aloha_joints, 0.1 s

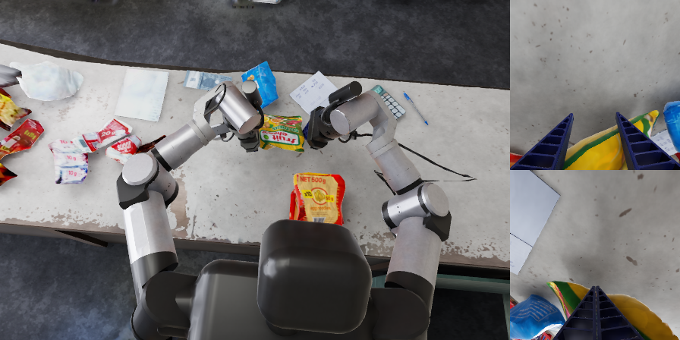R joints -72 -35 40 -67 -71 79 40, 517 -64 59, 18 28 -94, -98 6 -17, 3. L joints -77 41 -53 -73 75 82 -56, 495 84 59, 14 -13 -98, 98 16 12, 54. Camera 36 58 1116, 32 2 -95, 8 -100 1
[-1.348, 0.711, -0.925, -1.275, 1.315, 1.439, -0.979, 0.52, -1.252, -0.615, 0.696, -1.174, -1.247, 1.384, 0.694, 0.03]

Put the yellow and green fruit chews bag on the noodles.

[-1.350, 0.707, -0.916, -1.294, 1.321, 1.432, -0.988, 0.52, -1.250, -0.614, 0.684, -1.203, -1.260, 1.387, 0.707, 0.03]
